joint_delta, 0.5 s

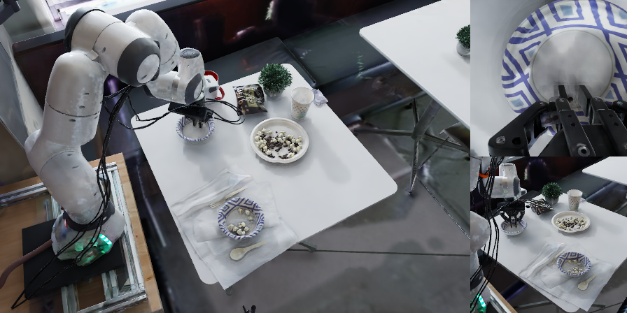R joints 21 29 15 -130 -20 157 1, 414 323 20, 0 0 -100, -79 62 0, 22. Camera 219 -604 1115, 21 54 -82, 93 -36 0

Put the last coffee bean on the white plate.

R499511501512499500499501
